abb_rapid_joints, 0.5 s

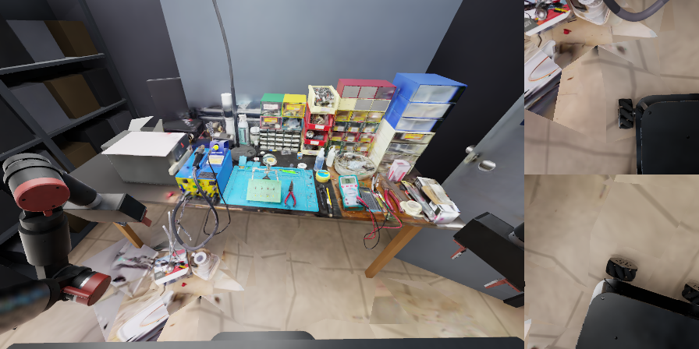R joints 59 41 -77 -109 108 60 104, 304 -555 158, 6 -17 -98, -95 -32 0, 70. L joints -124 -78 109 -135 -30 143 -39, 440 393 186, 29 -3 -96, -4 -100 2, 70. Torso joints 617. Base. Camera 107 3 652, 77 -1 -64, -1 -100 0
T_ROB_R: MoveAbsJ [59.3,41.0,-77.3,-109.4,107.5,60.4,104.4], vmax, fine, tool0;
T_ROB_R: g_MoveTo 70.0;
T_ROB_L: MoveAbsJ [-123.8,-78.3,109.5,-134.7,-30.0,142.7,-38.9], vmax, fine, tool0;
T_ROB_L: g_MoveTo 70.0;
Set_torso [617.1];
Set_base [0.0,0.0,0.0];

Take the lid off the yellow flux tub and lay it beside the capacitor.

Set_base [24.0,-4.6,1.9];
